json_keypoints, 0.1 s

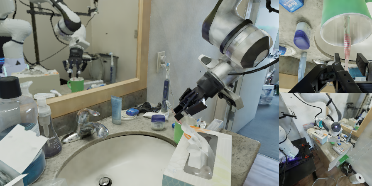R 566 -68 115, 44 50 -75, -76 66 0, 35. Camera 242 426 386, 68 -65 -33, -68 -73 4
{"arm": {"points": [513.2, -127.8, 204.7, 586.5, -85.7, 115.3, 545.1, -49.8, 115.0]}}

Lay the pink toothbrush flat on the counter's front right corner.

{"arm": {"points": [515.2, -130.3, 198.7, 588.6, -88.1, 109.3, 547.1, -51.8, 109.3]}}
